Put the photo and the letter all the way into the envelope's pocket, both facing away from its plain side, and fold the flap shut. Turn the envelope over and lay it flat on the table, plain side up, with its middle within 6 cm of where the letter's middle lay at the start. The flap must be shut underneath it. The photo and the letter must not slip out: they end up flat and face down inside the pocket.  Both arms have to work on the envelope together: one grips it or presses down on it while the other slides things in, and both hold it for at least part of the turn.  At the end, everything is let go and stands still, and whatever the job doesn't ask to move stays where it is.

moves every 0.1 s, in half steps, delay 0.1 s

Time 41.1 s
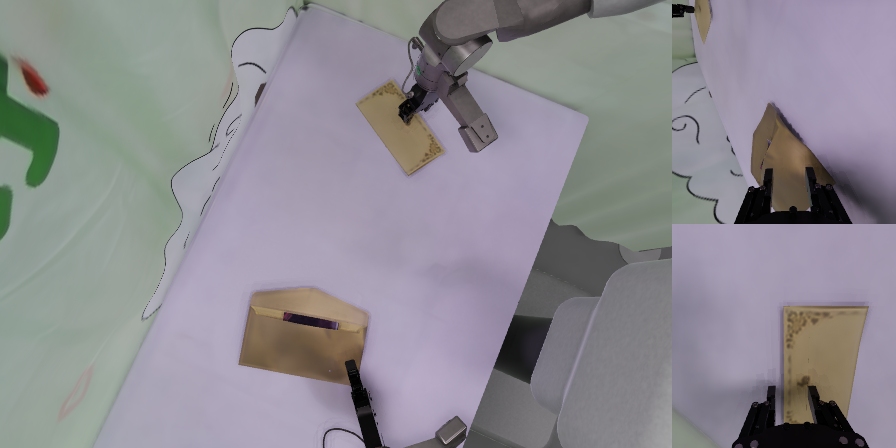C582 R534732336496600498417496444034e610635350 L504728219477558578515582444035e535636108

R505520497 L505506497
R504516498e491492500 L505508496
R504516500e491492500 L505508496
R502508504500498500486 L505508497
R501506502500498500486 L505508497
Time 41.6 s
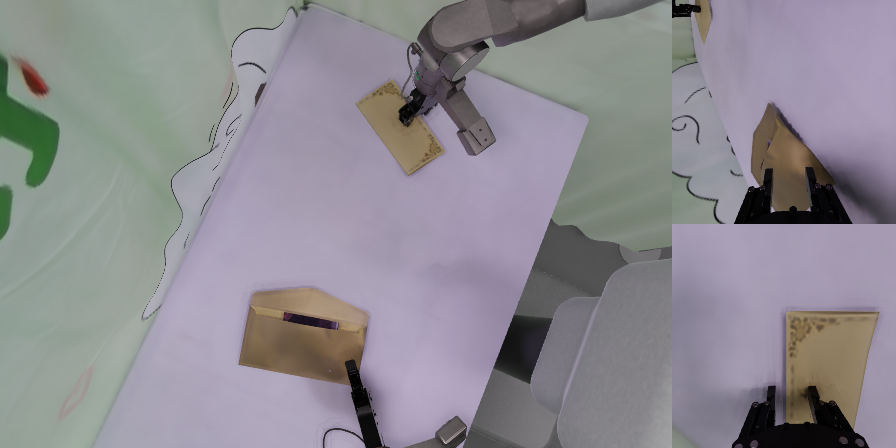C582 R534735335497600498417496444030e608635350 L504728219477558578515582444035e535636108

R503508501501500497479 L505508496
R504508500501500497487 L505508496
R504508498500500500484 L505508497
R504508500500500500490 L505508497
R506506499501500497492 L505508496
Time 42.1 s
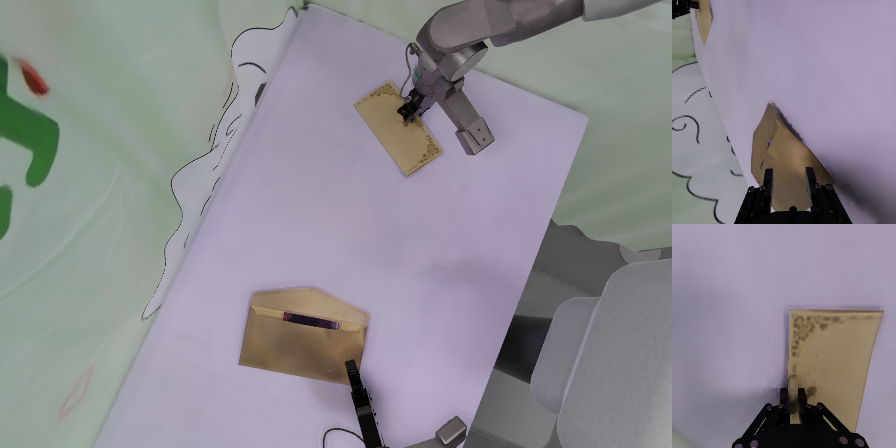C582 R534736336496600498418496444009e608635350 L504728219477558578515582444035e535636108

R506506499501500497492 L505508496
R506506499499500498492 L505508497
R504506500 L505506497
R504504500 L505506496
R504504500 L505508496
